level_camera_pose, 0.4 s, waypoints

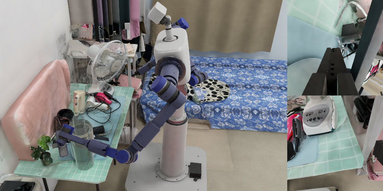R -70 1226 2094, -83 56 7, 23 23 94, 82. L -487 1285 1353, -23 71 66, -23 -70 67, 0. Base. Camera 1388, 0 56 83, 100 0 0
R482806774417556507523523594082 L378821588477571566477430567000 B500500500

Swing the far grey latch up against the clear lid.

L378813589481571567480430568000
